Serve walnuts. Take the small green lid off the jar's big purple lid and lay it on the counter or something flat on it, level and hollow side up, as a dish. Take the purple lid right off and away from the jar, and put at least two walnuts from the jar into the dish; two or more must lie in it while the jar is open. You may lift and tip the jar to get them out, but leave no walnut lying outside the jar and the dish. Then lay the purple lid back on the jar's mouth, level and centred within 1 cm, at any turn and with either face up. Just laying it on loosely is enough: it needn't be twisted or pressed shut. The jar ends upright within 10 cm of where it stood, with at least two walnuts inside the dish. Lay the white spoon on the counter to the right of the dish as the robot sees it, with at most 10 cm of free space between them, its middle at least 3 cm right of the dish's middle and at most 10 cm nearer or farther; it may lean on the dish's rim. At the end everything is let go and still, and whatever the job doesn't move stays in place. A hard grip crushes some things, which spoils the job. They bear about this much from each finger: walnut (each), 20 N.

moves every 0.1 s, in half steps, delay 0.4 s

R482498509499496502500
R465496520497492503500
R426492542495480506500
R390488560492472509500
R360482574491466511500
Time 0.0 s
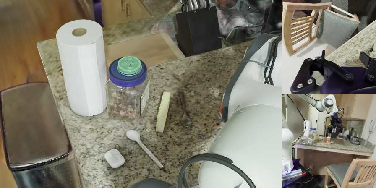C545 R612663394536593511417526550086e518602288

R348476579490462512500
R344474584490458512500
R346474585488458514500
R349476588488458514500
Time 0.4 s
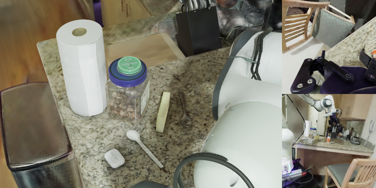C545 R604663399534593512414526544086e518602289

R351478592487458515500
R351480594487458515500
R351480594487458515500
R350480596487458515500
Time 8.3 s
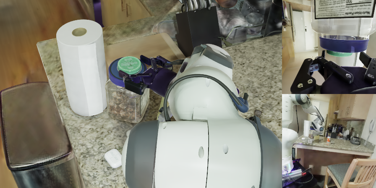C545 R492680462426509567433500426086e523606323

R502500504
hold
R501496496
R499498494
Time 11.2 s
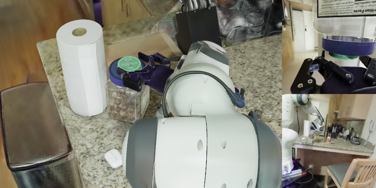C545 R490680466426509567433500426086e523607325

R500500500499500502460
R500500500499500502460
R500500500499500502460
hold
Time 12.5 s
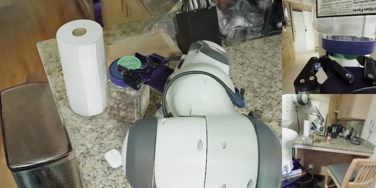C545 R491679466426509567432498426070e523607324

R444486433406522562490
R436508431402522567490
R436516431400524570490
R437514432400524570490
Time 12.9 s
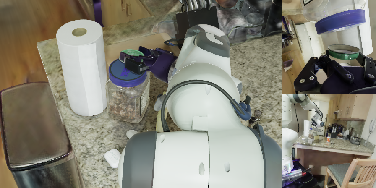C545 R493668463428517568431468435070e522604315

R441510433400524570490
R441510433400524570490
R445520438400530567490
R447534442398532566490
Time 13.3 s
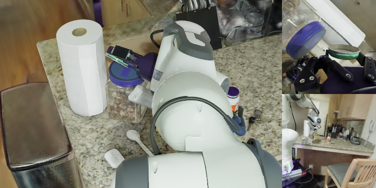C545 R483667456429523566447420471070e520602307

R450556448399538562490
R453570453398542560490
R458582457397544558490
R458584460397546558490
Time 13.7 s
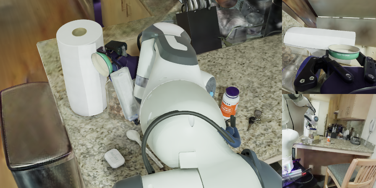C545 R475667450428528563477404516070e519602301

R459586465397546558490
R459590468397546558490
R462616474407540550490
R465642479417534543490
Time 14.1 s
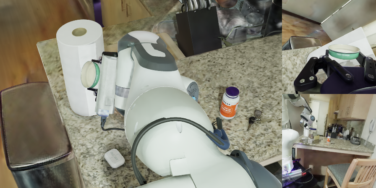C545 R466676443430538561521429568070e518602300

R477666486443522528490
R488680495466514516490
R493670499484506507490
R493656502493500502490
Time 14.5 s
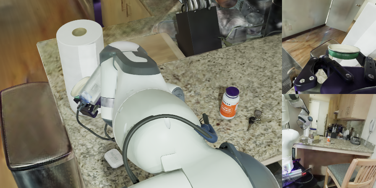C545 R461685439431545557551473582070e517602301

R492618506
R492584509
R494544516505496504490
R496518517506498502490
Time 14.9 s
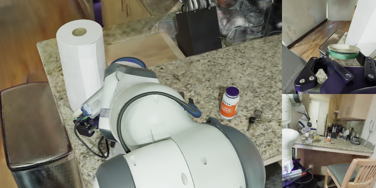C545 R459711436432551553561500579070e514604315

R497504516506498502490
R497500513506498502490
R499502510505498504490
R498502509
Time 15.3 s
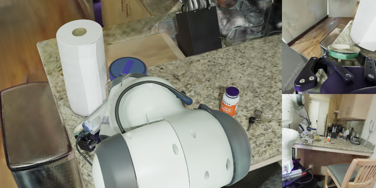C545 R458724435432552551561501579070e513607324

R499504507
R499504504
R497504503
R497502500
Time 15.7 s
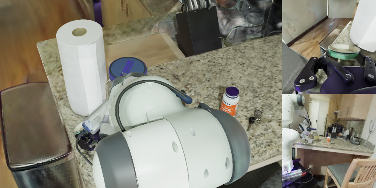C545 R458724436432551552561501579070e513607326

R496500499
hold
hold
hold
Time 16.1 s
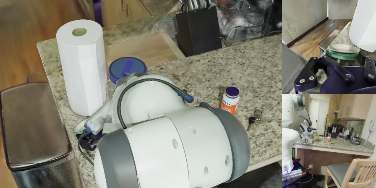C545 R459725437431550552561500580070e514608327

hold
hold
R501498498500500500516
R501498498500500500516
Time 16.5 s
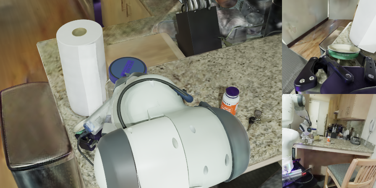C545 R458725437431550552560500580070e513608327

R501498498500500500516
R501498498500500500510
R507480495
R511462491
R521428484500498497500
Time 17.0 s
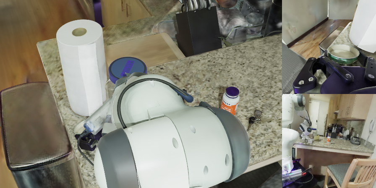C545 R458725437431550552560500580080e514608327

R529398475497498495500
R533378473486494483500
R529398472485496480500
R528398476481496473500
